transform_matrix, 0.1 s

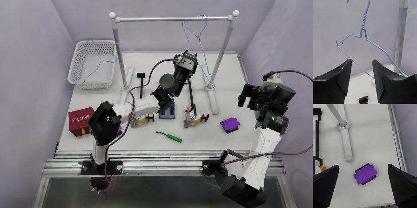R 244 -383 275, 86 -11 -50, -13 -99 0, 86. L 387 -115 397, 82 -41 40, -43 -90 -5, 39. Camera -177 35 956, 50 0 -87, 0 -100 0
right matrix: 0.492 -0.126 0.861 0.244 -0.065 -0.992 -0.109 -0.383 0.868 -0.003 -0.496 0.275; gripper: 0.086
left matrix: -0.386 -0.427 0.818 0.387 0.132 -0.903 -0.409 -0.115 0.913 -0.050 0.405 0.397; gripper: 0.039

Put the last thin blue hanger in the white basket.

right matrix: 0.491 -0.126 0.862 0.244 -0.065 -0.992 -0.108 -0.383 0.869 -0.003 -0.496 0.275
left matrix: -0.403 -0.420 0.813 0.392 0.206 -0.907 -0.367 -0.119 0.892 0.020 0.452 0.415; gripper: 0.040
